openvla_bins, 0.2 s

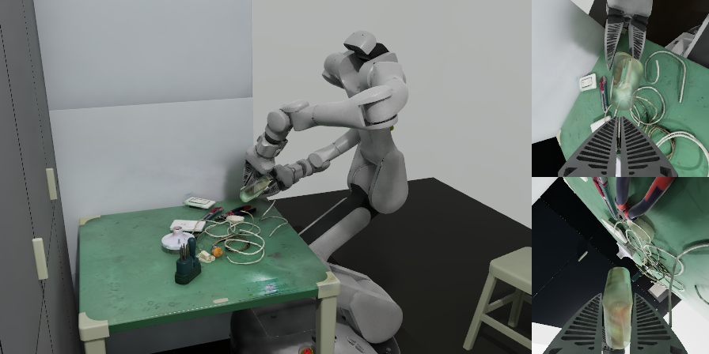R -33 44 2045, -65 28 -71, 54 82 -18, 49. L -65 24 1909, -36 62 70, 70 67 -23, 3. Camera 877, 0 -94 -34

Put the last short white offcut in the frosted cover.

128 128 128 128 128 128 83 141 122 133 137 134 139 0
